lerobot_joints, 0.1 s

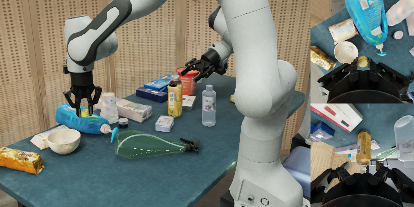R joints 9 11 -11 -137 88 120 -11, 519 -96 166, 26 84 -47, -96 28 -3, 85. L joints 9 22 6 -112 -2 133 -9, 595 401 139, -1 1 -100, -35 -94 0, 30. Camera -382 1086 654, 63 -68 -38, -73 -68 0
{"right_j1.pos": 8.9, "right_j2.pos": 11.4, "right_j3.pos": -10.7, "right_j4.pos": -137.2, "right_j5.pos": 88.0, "right_j6.pos": 119.9, "right_j7.pos": -10.7, "right_grip.pos": 100, "left_j1.pos": 8.6, "left_j2.pos": 22.2, "left_j3.pos": 5.8, "left_j4.pos": -111.8, "left_j5.pos": -1.9, "left_j6.pos": 133.3, "left_j7.pos": -9.1, "left_grip.pos": 35}

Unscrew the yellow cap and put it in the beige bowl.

{"right_j1.pos": 8.4, "right_j2.pos": 10.1, "right_j3.pos": -11.1, "right_j4.pos": -138.0, "right_j5.pos": 86.8, "right_j6.pos": 118.2, "right_j7.pos": -8.6, "right_grip.pos": 100, "left_j1.pos": 15.7, "left_j2.pos": 29.3, "left_j3.pos": 4.6, "left_j4.pos": -104.0, "left_j5.pos": -3.2, "left_j6.pos": 133.1, "left_j7.pos": 12.2, "left_grip.pos": 0}
